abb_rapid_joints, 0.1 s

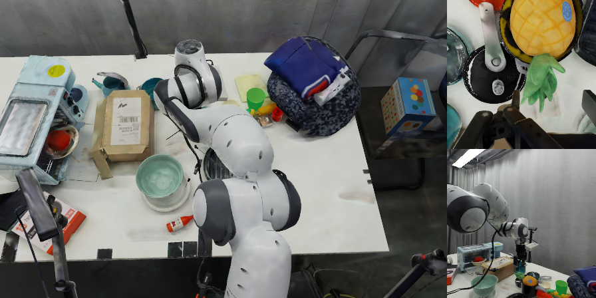R joints -12 49 32 -73 -25 115 -82, 731 126 156, -1 0 -100, -97 -23 1, 70. Camera 105 34 1136, 45 0 -89, 0 -100 0
MoveAbsJ [-11.7,48.8,31.5,-73.1,-25.3,115.4,-81.5], vmax, fine, tool0;
g_MoveTo 70.4;

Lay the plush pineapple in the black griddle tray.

MoveAbsJ [-11.0,50.8,30.7,-71.4,-25.8,116.2,-80.9], vmax, fine, tool0;
g_MoveTo 70.3;
